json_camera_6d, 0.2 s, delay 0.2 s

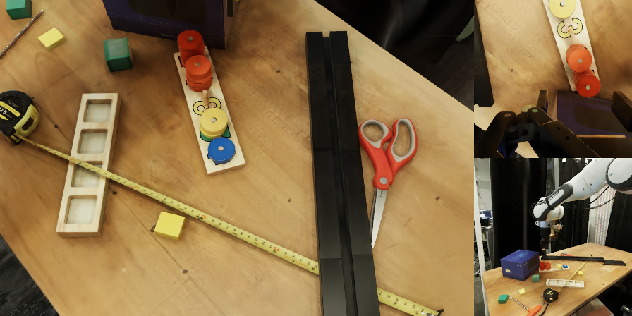R -44 -186 574, 5 45 89, -100 -4 7, 64. Camera 568, -2 -46 -89
{"arm": {"position": [-0.044, -0.186, 0.574], "rotation": [-0.069, 0.894, -0.444, -0.996, -0.040, 0.075], "gripper": 0.064}}

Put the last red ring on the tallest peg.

{"arm": {"position": [-0.055, -0.168, 0.558], "rotation": [-0.067, 0.885, -0.461, -0.998, -0.051, 0.049], "gripper": 0.064}}
